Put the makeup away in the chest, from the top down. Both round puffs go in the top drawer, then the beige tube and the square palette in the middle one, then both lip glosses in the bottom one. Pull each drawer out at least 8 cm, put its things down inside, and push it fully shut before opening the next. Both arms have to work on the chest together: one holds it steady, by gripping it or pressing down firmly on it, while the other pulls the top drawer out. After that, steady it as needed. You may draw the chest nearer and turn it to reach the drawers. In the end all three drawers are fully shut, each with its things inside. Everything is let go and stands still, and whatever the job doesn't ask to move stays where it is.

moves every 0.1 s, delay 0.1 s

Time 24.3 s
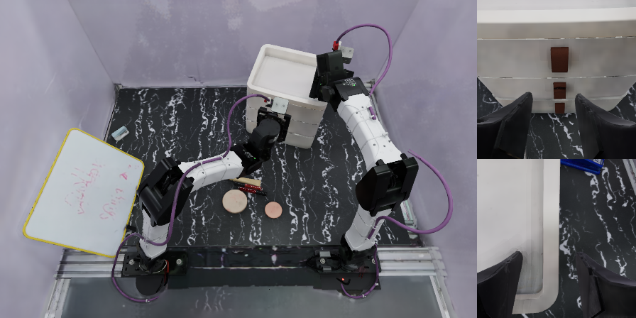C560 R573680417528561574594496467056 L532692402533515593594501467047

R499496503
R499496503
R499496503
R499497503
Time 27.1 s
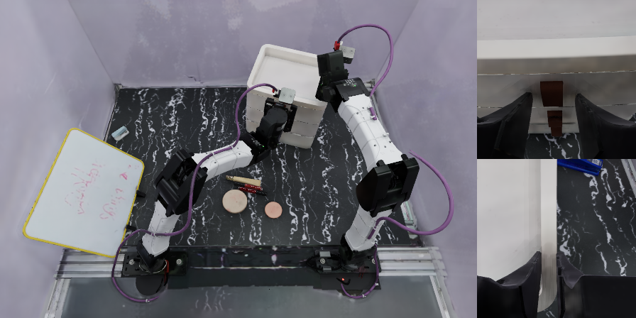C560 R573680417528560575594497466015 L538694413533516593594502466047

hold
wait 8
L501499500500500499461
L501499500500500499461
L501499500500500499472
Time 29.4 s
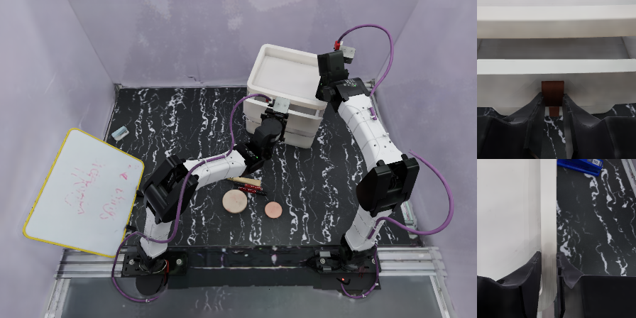C560 R573680417528559575594498466015 L533694399535516592594499465019

L484499458501498502490
L485498461501498502490
L485498460501498502490
L488498469501498502490
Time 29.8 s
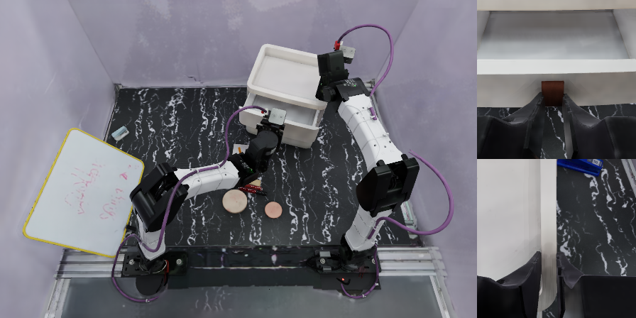C560 R573680417528559575594498466015 L530694391534516593594499465019

L489498472501498502490
L490498475501498502490
L489498473501499502490
L490498475502499502490
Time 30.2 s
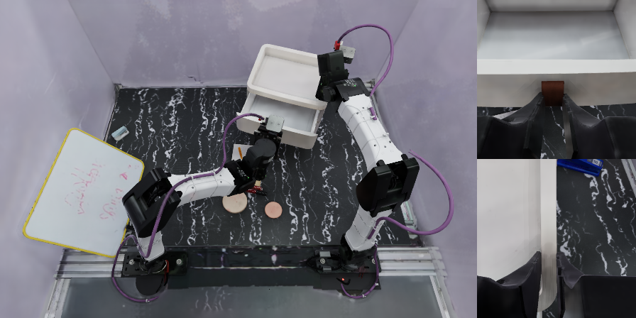C560 R573680417528559575594498466015 L528694386534516593594499466020

L491498477502499502490
L492498479502499502490
L492498480502499502490
L492498480502499502490
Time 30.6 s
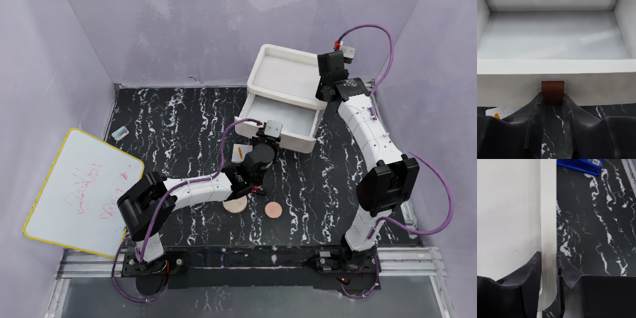C560 R573680417528559575594498466015 L527694382534516593594499466020

L492498481502499502490
L493498484502499502490
L494497486502499502490
L495497488
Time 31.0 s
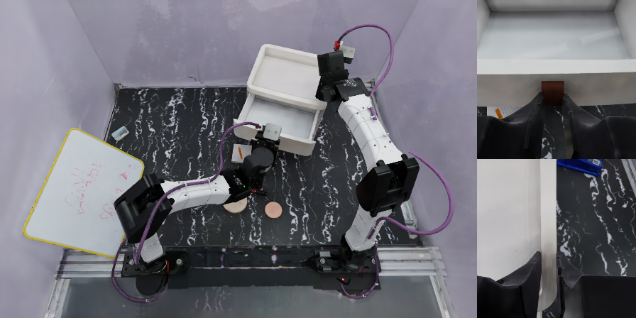C560 R573680417528559575594498466015 L527694381534516593594499466020

L495498488
L495498488
L495497488
L496498490
L497498495
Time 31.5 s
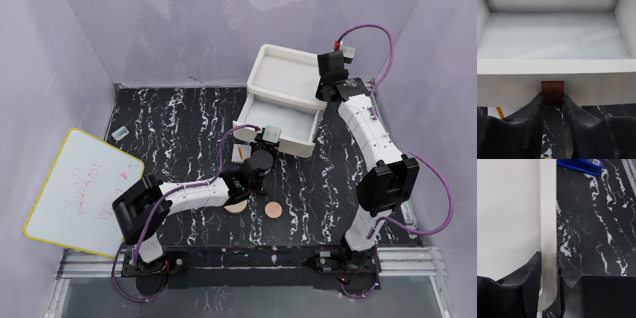C560 R573680417528559575594498466015 L526694378533516593594499466020

L498497499
L499498501
L499498501
L499498501
L499497501
L499498501
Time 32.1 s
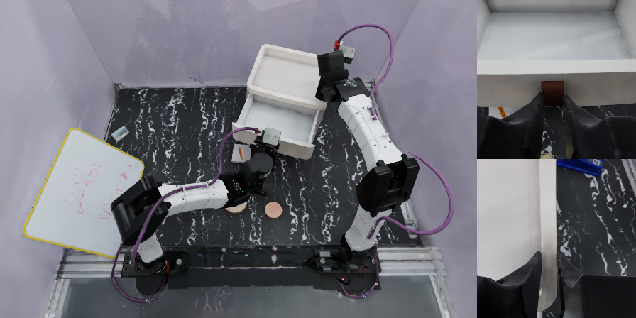C560 R573680417528559575594498466015 L526694377533516593594500467020

L499498502
L499498502
L499498501
R501499500500500500526 L499498501501500501521
R501499500500500500526 L499498502500500501521
